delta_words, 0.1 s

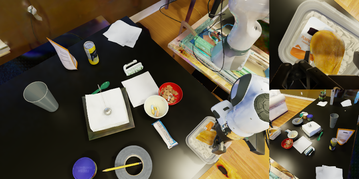R 328 733 146, 1 100 -2, -32 -1 -95, 79. Camera 825, 0 89 45, 100 0 0

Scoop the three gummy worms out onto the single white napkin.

R left 29 up 26 away 25 tipaway 1 cw 10 close 1
